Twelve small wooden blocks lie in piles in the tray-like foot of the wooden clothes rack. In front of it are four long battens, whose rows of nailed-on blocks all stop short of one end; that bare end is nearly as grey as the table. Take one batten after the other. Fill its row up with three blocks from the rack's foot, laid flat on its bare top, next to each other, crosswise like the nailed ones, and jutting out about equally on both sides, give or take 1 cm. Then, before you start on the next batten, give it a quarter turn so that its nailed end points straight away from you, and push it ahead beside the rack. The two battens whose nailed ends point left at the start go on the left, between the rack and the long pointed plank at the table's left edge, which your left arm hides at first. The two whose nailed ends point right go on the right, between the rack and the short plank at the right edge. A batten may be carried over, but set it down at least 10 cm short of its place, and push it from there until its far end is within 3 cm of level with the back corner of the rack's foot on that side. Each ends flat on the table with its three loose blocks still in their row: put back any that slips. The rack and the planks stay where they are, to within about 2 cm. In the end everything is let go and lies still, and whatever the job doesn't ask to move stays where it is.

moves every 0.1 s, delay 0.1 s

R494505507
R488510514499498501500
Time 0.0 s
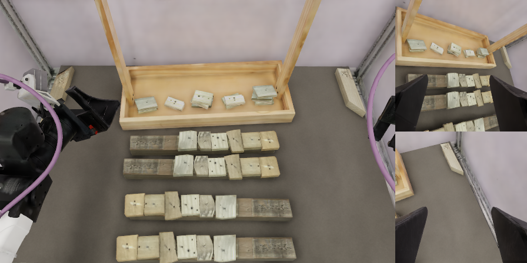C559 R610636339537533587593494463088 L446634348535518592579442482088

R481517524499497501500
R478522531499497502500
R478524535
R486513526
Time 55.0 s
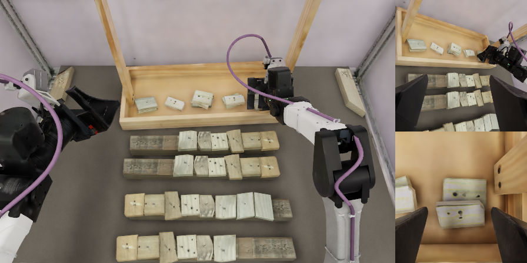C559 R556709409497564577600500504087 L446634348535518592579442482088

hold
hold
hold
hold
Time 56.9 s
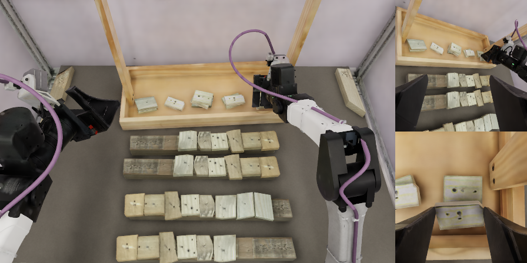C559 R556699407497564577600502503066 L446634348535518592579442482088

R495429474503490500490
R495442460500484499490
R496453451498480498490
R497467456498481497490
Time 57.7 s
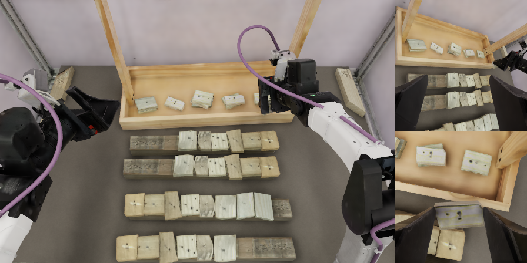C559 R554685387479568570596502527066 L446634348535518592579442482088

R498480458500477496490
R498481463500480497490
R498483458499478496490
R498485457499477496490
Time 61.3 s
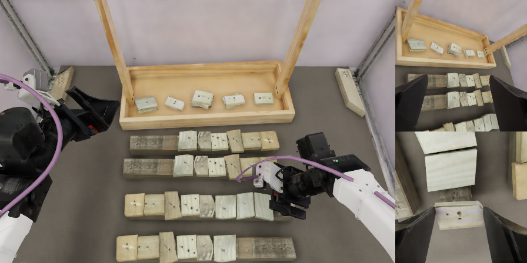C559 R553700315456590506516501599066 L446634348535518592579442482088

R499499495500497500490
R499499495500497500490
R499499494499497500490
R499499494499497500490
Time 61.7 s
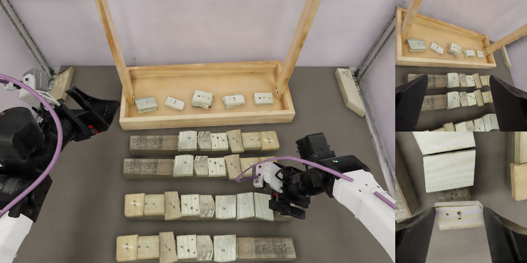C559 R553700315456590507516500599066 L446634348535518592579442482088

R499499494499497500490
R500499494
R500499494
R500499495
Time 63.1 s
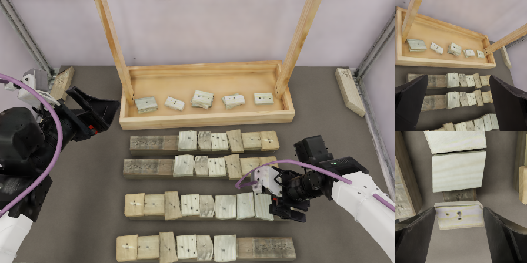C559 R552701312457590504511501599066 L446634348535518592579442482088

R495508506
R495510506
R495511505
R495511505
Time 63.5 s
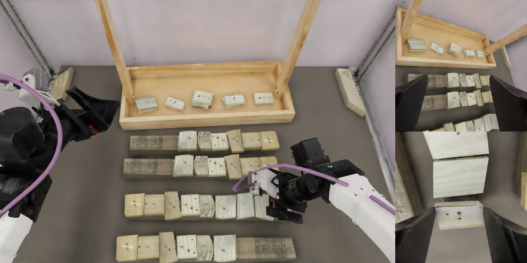C559 R551702312456590504511500599066 L446634348535518592579442482088

R494510506
R495508506
R497506505
R499505505
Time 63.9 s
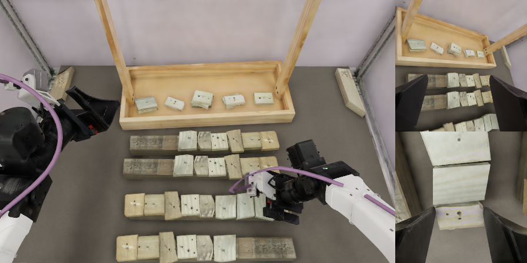C559 R549704312456590504510500599066 L446634348535518592579442482088

R500504505
R500504505
R500504504
R501503504
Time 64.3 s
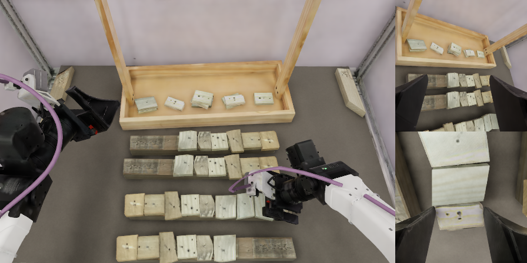C559 R549705313456590504511501599066 L446634348535518592579442482088

R501502503
R501501502
R501500502
hold
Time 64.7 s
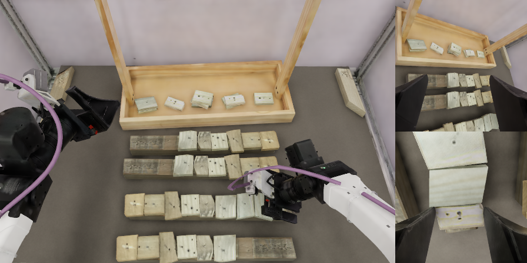C559 R549705313456589505512501599066 L446634348535518592579442482088

hold
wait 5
R501500500500500499522
R501500501500500499522
R501500501500500499521
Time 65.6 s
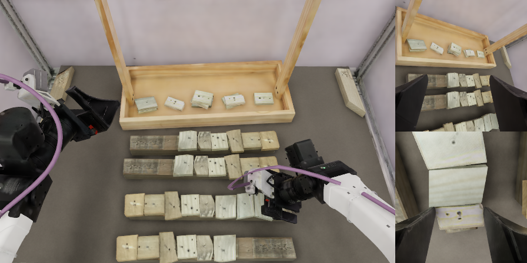C559 R549705313457590505513501599084 L446634348535518592579442482088

hold
R498497500
R498497500
R498497500
R498493501503499502500
R497489503505499503500
R498483502503499502500
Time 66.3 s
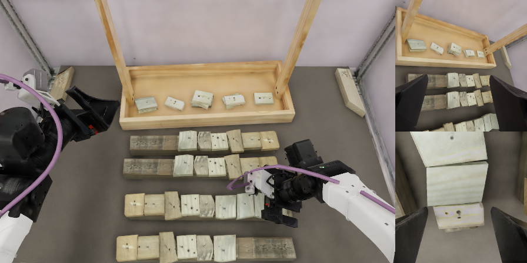C559 R550706313458590505513501599087 L446634348535518592579442482088

R498479500501499502500
R512477498499496502500
R525477494498493503500
R527482491497492504500
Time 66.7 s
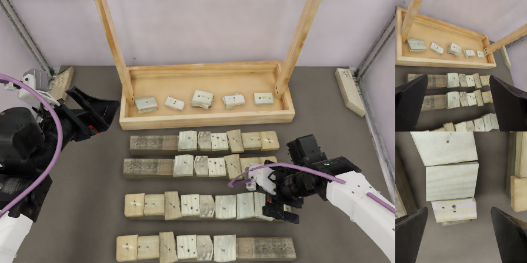C559 R552699315457590507512498599087 L446634348535518592579442482088

R532491489498489505500
R532499487498485507500
R530503487498484507500
R525515489498486507460
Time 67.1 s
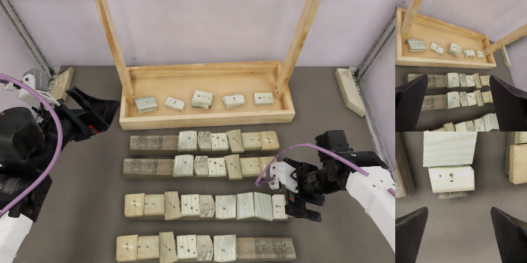C559 R565697315454589504507499600087 L446634348535518592579442482088

R513523490498486506460
R504522491499488506460
R499524490498492505468
R497523492499495505472
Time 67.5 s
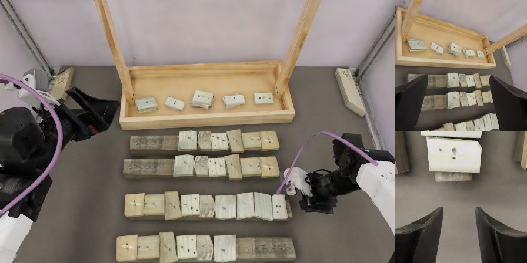C559 R569702314452588500498499600038 L446634348535518592579442482088

R496523494499497504485
R497522494499499504500
R497518495499499504500
R497515495499500504500
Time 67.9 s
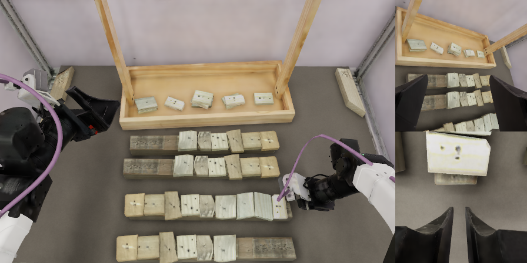C559 R569708314452588499495499600017 L446634348535518592579442482088

R496514494498500504500
R496515493498500503500
R496515492497500503500
R496514492497500503500
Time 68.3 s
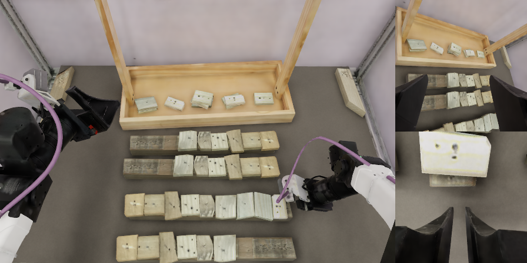C559 R569711314452587499494498600017 L446634348535518592579442482088

R496511492497500503500
R496509491497500503500
R496507490497500503500
R496506490497500503500
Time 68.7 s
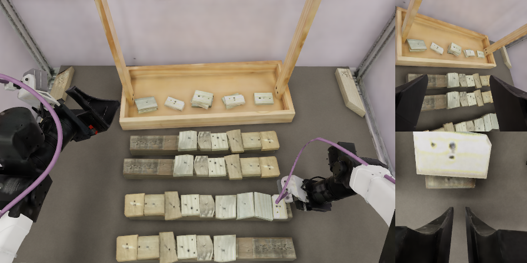C559 R569712315452587500494497600017 L446634348535518592579442482088

R496506489496500503500
R496506489496500503500
R496505490497500503500
R497503493498500503500
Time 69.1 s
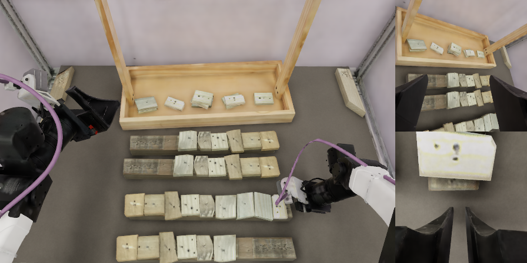C559 R568713313450587498494499600017 L446634348535518592579442482088

R499501497
hold
hold
hold
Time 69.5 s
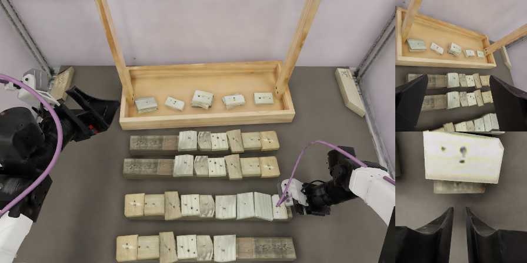C559 R568714312449586498495499600017 L446634348535518592579442482088

hold
R497498501 L500497498
R495495502501500499500 L500494497502500500500
R489494503502500499500 L501501495499498502494
R485492503 L501507494496495503494
R480491505504501500500 L503517490491491506495
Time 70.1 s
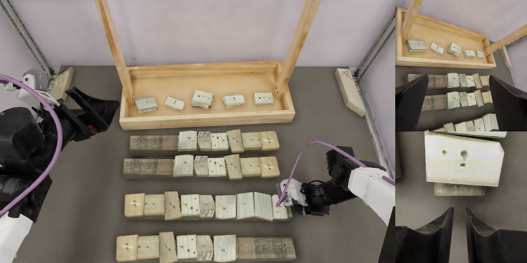C559 R567714312449586497494500600017 L446634348534518592579442482085

R480490506505502500500 L504526486486487509500
R472491506504503500500 L502530483482483510500
R464492506503503501500 L497530481481479510500
R456492506503503502500 L493527481480476509500
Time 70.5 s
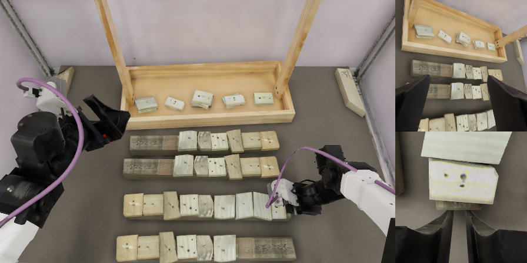C559 R559712312450586498492498600017 L451642343524533591585448496082

R453493505502503502500 L491530482479475508500
R453493505502504503500 L490533482477474507500
R452493506502505503500 L489534481477473506500
R452492508502505504500 L489532479477473504500
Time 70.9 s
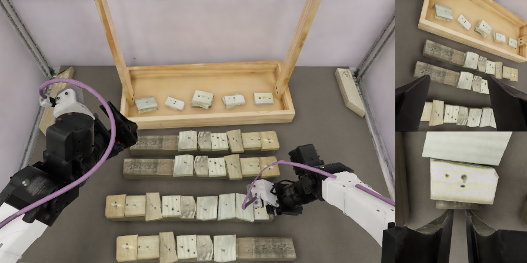C559 R548711312450587496491499600017 L453648339508549587587454518082

R451492509503505504500 L490531478478473502500
R450492512503505504500 L491530476478474501500
R449491515504505504500 L491529475478474500500
R446489517505504505500 L493528474479475499500
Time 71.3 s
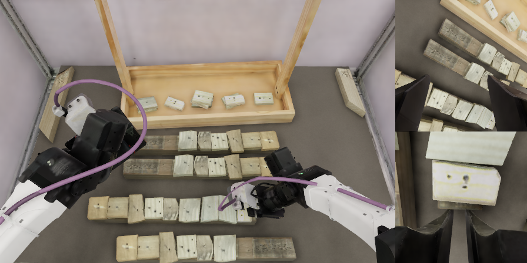C559 R535712309450587494491502600017 L454658335490569572580462547082

R446488518506504505500 L493527474479475498500
R445487519506504506500 L494526473480475497500
R444487520507504506500 L495525473480475496500
R449487519507504506500 L498525472480476494500
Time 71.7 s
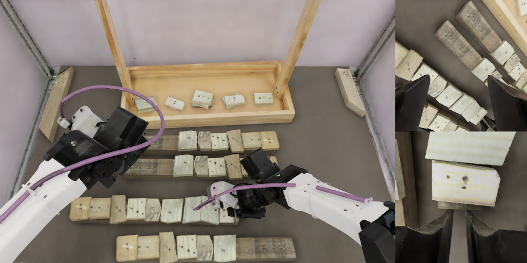C559 R524712309451587493491503600017 L455665331480579557568469567082

R454487519507504506500 L500525471480477493500
R470494517505504504500 L500522471481477490500
R484501515504503503500 L500519471482476489500
R495496514504503503500 L500517472483476488500
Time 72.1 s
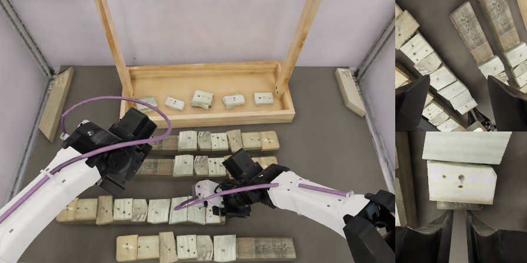C559 R517713310451587492493505600017 L457672325479590538548476584082

R501489514505502504500 L499519472483476488500
R511477514505502504500 L499524472482476488500
R520467513505501504500 L499530471481477488500
R517467510505500503500 L497526474483482492500
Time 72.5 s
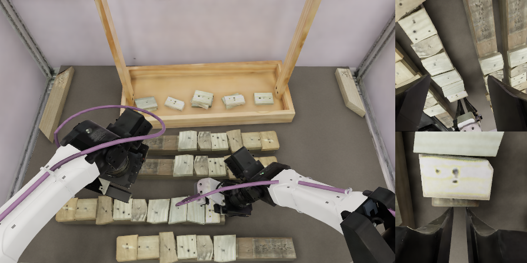C559 R520711311451587493496506600017 L458676321486596525527480594082

R508457507505499503500 L498527477485483493500
R499452506505498503500 L500528480486484493500
R496450506505498503500 L500531480486484493500
R502446507505502503500 L499533482488486494500
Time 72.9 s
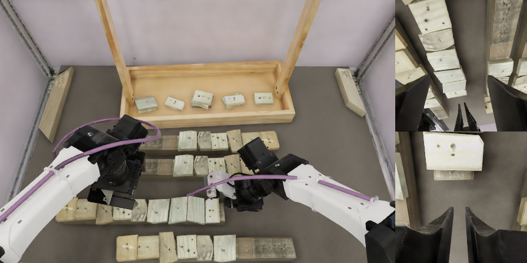C559 R523701313450586494496504600017 L459684317492599513512488598082

R508446507504505503500 L499534486491489496500
R511451507503506503500 L498531487492491497500
R520457511503512504540 L497527490494494499500
R528463513503516504540 L496524492494495500500
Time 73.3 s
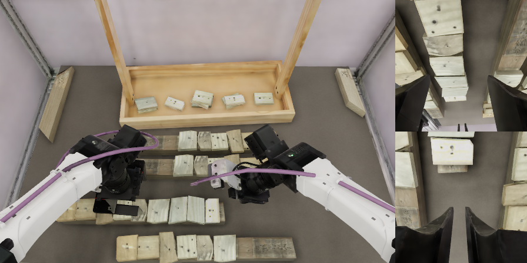C559 R526689314448585498500503600027 L460692315497600509505491600082

R528470512503516504540 L495521492495496501500
R531472514503519505526 L494516490494497502500
R532475516504521506521 L493511489494497502500
R525479515504518505510 L492508489494497503500
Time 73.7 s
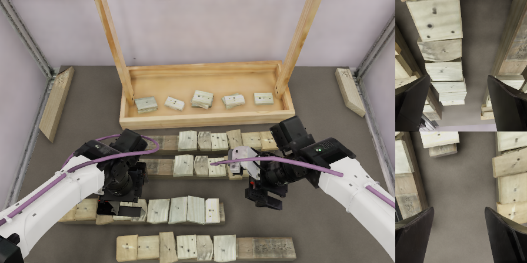C559 R536684317447584505515503599075 L461695316498600510504490599082

R529481516505519505500 L492508488493497503500
R530484514504519505500 L491508487493497503500
R525487512503516505500 L491508487493497503500
R531487513504519505500 L491507487493498503500
